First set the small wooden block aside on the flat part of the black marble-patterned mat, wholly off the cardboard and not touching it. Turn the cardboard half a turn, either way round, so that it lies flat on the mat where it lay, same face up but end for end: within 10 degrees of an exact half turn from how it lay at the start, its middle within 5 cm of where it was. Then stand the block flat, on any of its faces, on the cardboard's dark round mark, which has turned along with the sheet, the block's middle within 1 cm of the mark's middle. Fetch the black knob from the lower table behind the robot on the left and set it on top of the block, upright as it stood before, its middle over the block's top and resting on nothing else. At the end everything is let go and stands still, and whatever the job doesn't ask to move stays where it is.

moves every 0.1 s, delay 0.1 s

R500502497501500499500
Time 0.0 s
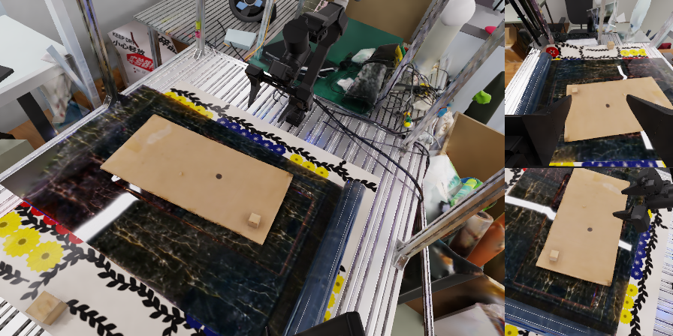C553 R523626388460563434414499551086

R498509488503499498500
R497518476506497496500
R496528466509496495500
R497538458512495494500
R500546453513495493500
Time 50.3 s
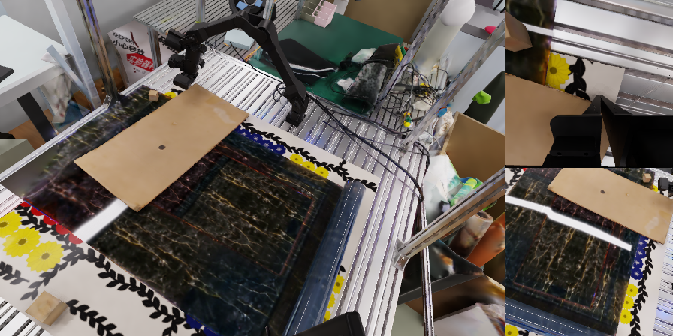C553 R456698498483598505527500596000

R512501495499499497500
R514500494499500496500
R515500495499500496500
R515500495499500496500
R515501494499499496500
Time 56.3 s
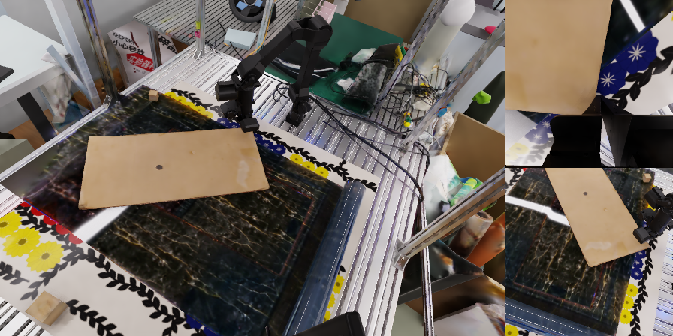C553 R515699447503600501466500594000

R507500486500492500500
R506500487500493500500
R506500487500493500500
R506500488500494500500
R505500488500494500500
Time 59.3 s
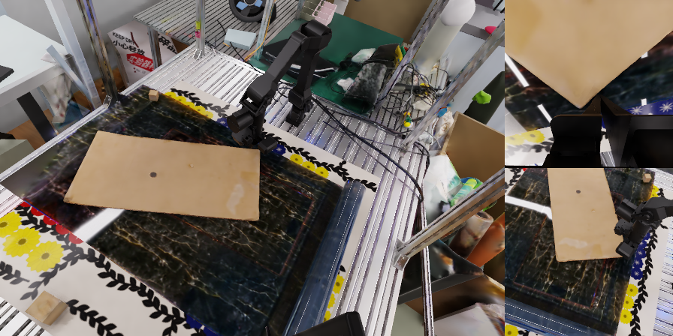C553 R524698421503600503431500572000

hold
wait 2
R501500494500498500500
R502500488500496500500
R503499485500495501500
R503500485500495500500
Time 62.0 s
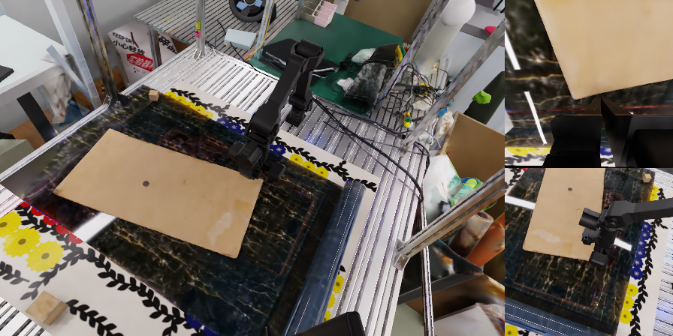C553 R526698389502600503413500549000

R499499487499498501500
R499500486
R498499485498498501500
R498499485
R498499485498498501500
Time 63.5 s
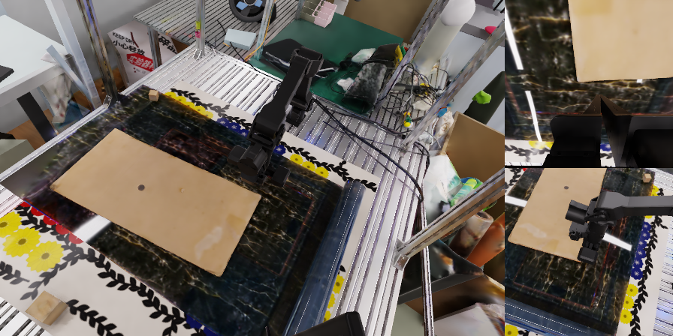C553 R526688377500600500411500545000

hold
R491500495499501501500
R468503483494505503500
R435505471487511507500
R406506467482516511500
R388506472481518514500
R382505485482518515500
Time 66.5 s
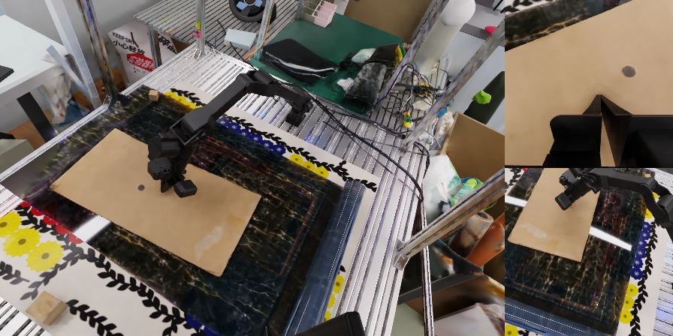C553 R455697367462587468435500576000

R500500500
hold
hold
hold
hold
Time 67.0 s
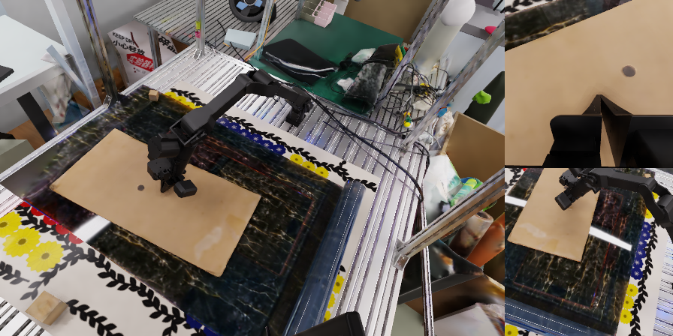C553 R455697367463587468435500576000

R504502504
R508502507
R511503510
R509504508
R508505508
R510505509
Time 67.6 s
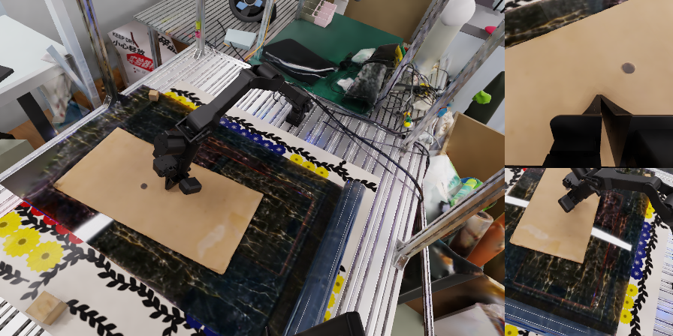C553 R458697370462586467435500576000

R512505510
R510505508
R510506508
R512506509
R513506511
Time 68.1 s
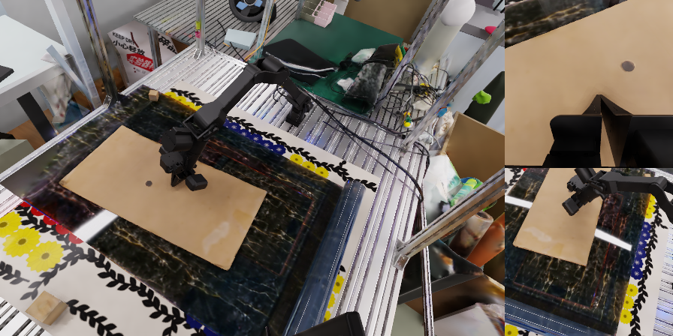C553 R462697374461586467435500576000

R511506509500500499500
R511506509
R513507510
R513507511
R511507508
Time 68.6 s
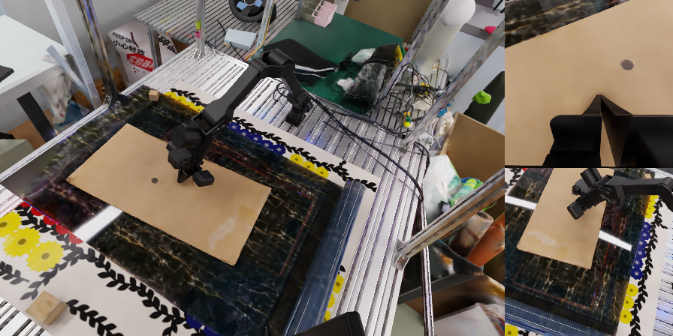C553 R467697377460585466435500576000

R511508509
R513508510
R514509512
R513508509
R513507510
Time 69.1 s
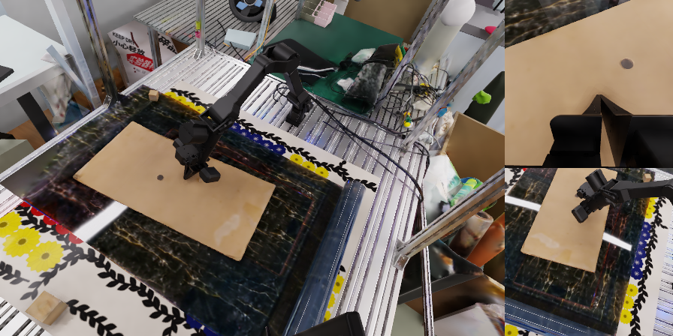C553 R471697381459584465435500576000

R514508511
R515508512
R513509510
R514508511
R519507514
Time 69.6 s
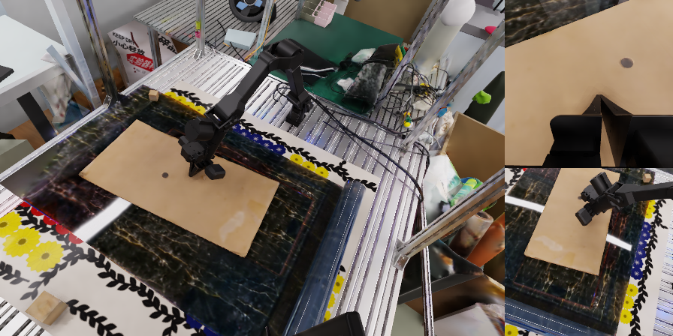C553 R476697385459584465434500575000

R516508512
R513508510
R513508510
R514508512
R514508512
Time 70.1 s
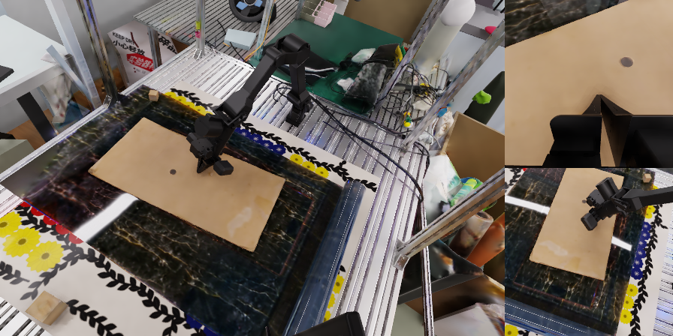C553 R480697388459584465434500575000

R513509511
R512508510
R512508509
R512508509
R511508509
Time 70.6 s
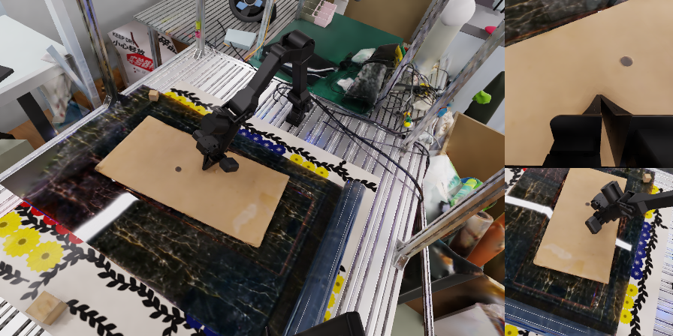C553 R485697392459584464434500575000

R510508508
R509509508
R508508507
R508508506
R508508506
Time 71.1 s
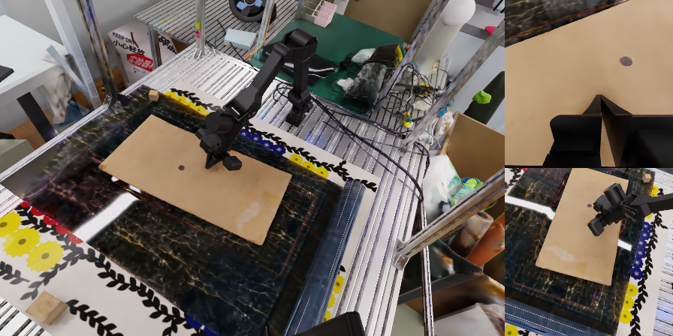C553 R487697393459584464434500575000

R508508507
R509508507502499498500
R509508507502499498500
R508509507502500498500
R508508507502500498500
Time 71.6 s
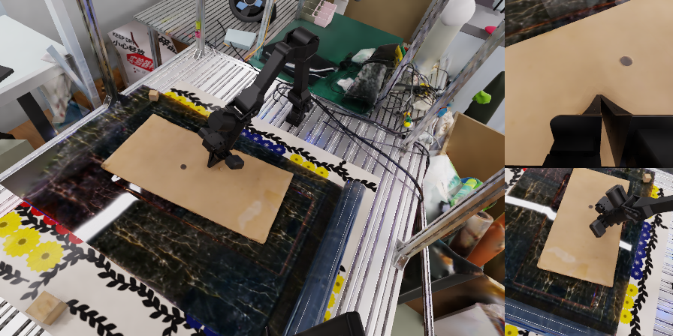C553 R488697394458583464434500575000

R508508507502500498500
R509509507502500497500
R509509507502500497500
R509509507502500497500
R508509506502500498500
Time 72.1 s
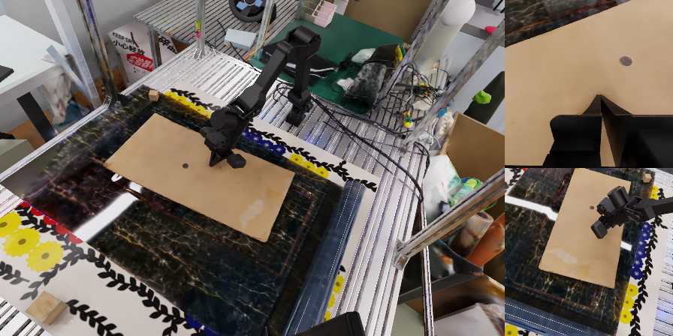C553 R490697396458583464434500575000

R506508505502500498500
R506508505502500497500
R506508505502500497500
R506508504502500498500
R500500500500500500500
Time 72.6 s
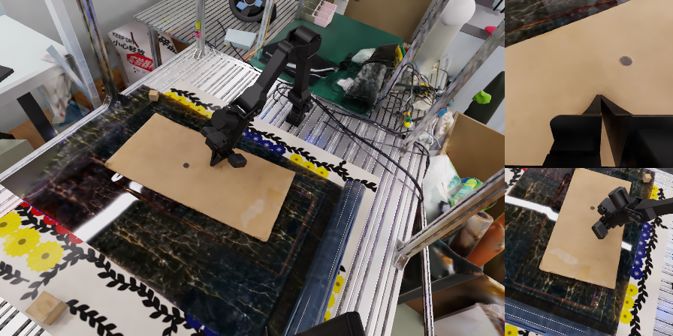C553 R490697396458583464434500575000

hold
R502502501
R503503502
R502502501
R502501501
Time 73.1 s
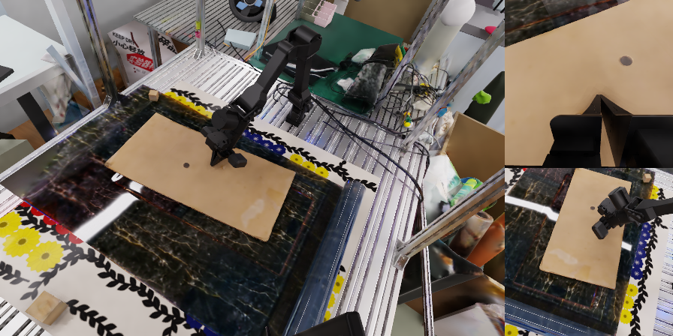C553 R490697396459584464434500575000

R502502501
R502503501
R502503501
R502503501
R502503501
R502503501
R502503501
R502503501
R502503501
R502482501
R502462501
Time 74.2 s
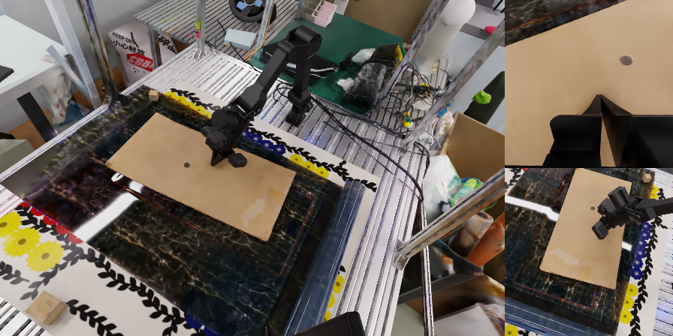C553 R491695397460585465434500575000

R500469500
R499488498
hold
hold
hold
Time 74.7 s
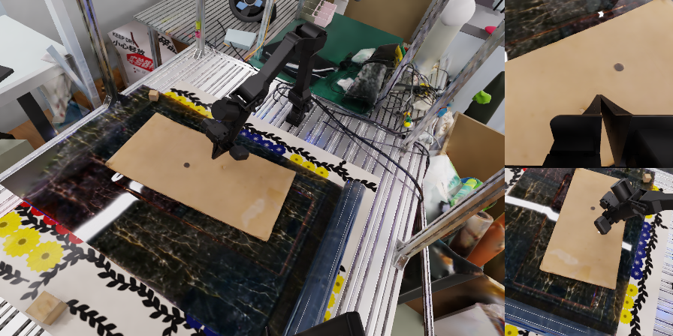C553 R491688397460585465434500575000

hold
R502492502500500500540
R503486503500500500540
R502489502500500500540
R500496500500500500529
R500499499500500500512
R500499500499500500506
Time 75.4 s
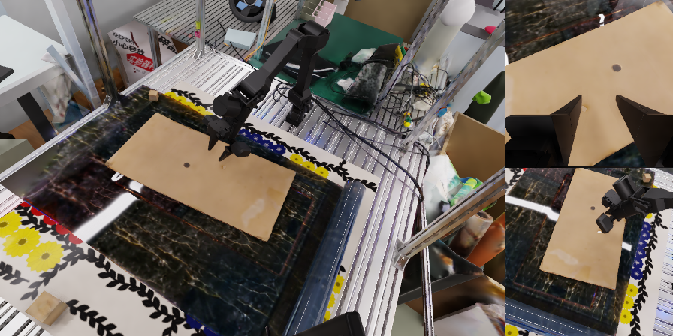C553 R492684397461585466434500575057

hold
hold
R496498500500501500500
R487497504501503500500
R475496510501507499500
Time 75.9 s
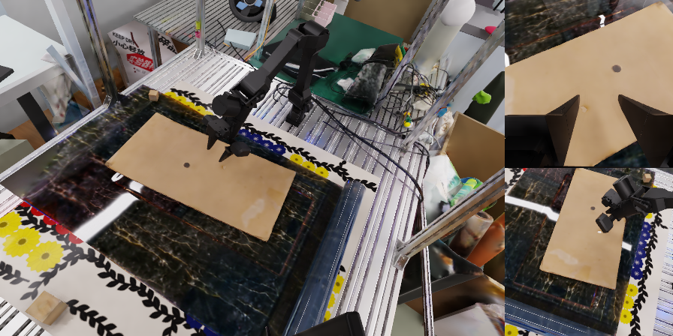C553 R490684398460585466435500576060

R463495517501510499500
R453493524501512498500
R446493531502514497500
R441493540502516497500
R440494550502517496500
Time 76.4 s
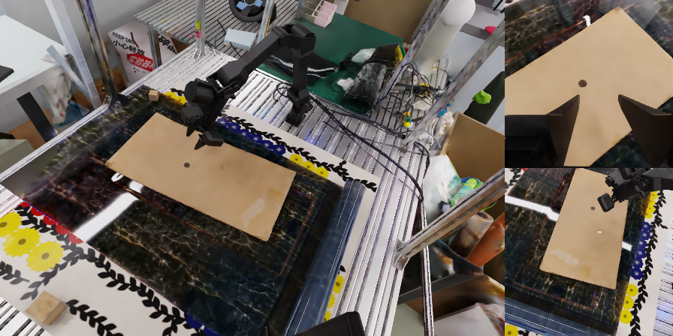C553 R466681411458588478453500588060

R441495559501518496500
R445497566501518496500
R451499571501518496500
R458499573501518496500
R466500573500517496500
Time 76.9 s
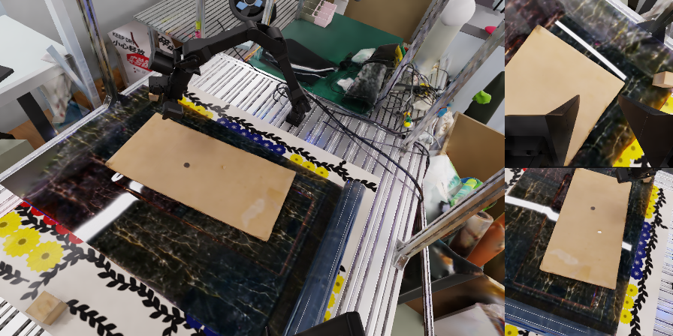C553 R440680445459591493484500599060

R475502569500515497500
R482502562500513497500
R488502553500511498500
R493503539500508498500
R496502523500504499500
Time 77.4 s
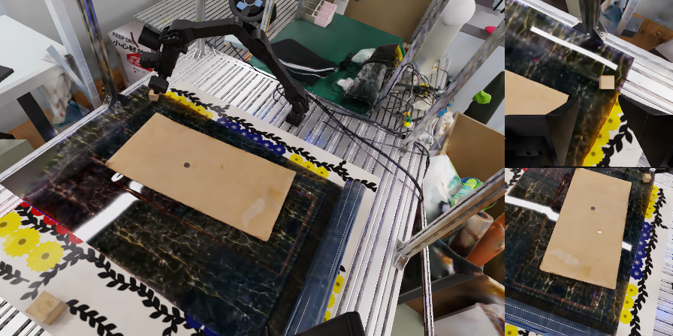C553 R431681474463593502506500600060

R499501508
hold
hold
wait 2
R496505501
R494510501
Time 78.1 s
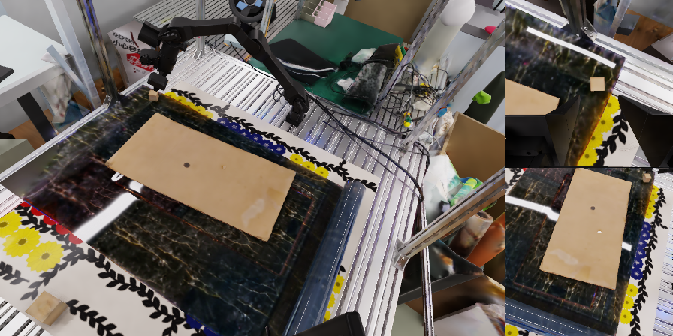C553 R431682475464593503507500600060

R493512501
R494512501
R495510500
R495509500
R496507500
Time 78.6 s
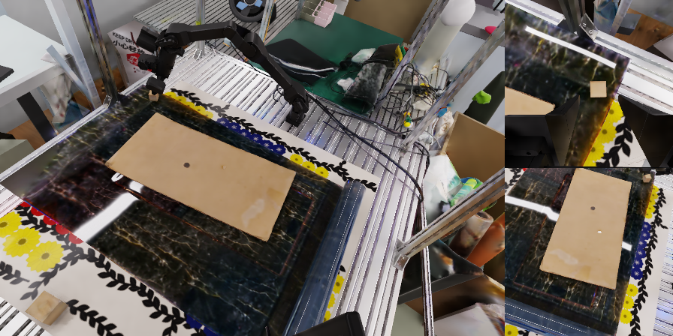C553 R428688476464593503507500600060

R496507500500499500495
R497506500500499500495
R497506500
R497505500
R497505500
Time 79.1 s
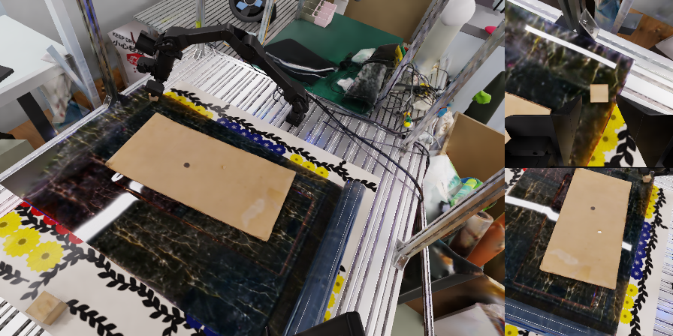C553 R427691476464593502506500600053

R498505500
R498504500
R498505500
R498506500
R498505500
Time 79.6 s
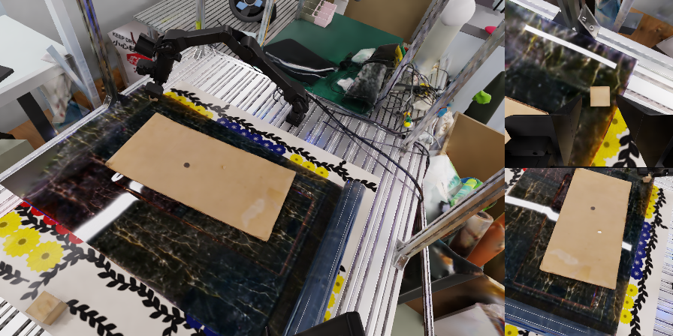C553 R426693476464593502506500600053

R497504500
R498504500
R498504500
R498505500
R498505500
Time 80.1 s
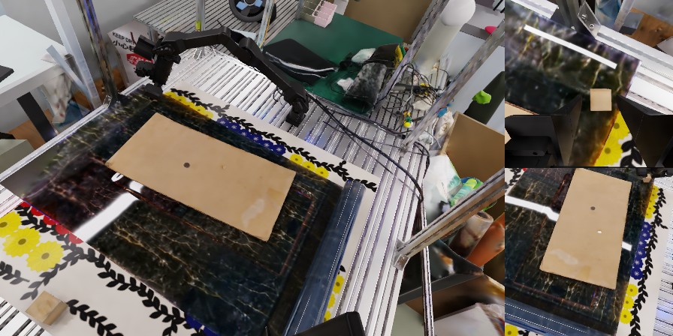C553 R425695476464593502506500600053

R499503500
R499501500500500500465
R500501500500500500465
R500501500499500500478
R500501500499500500493
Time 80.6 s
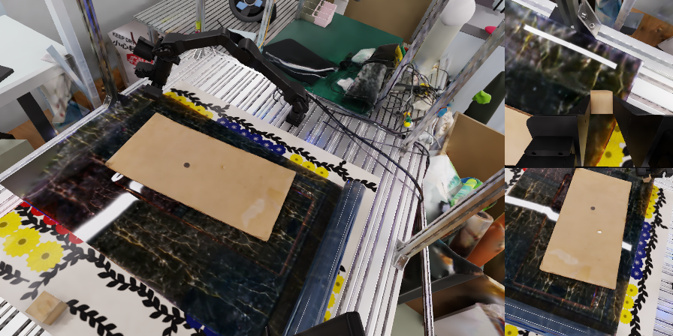C553 R425696476463593502506500600026

R500500500500500500493
R500500500500500499493
R500500500
hold
hold
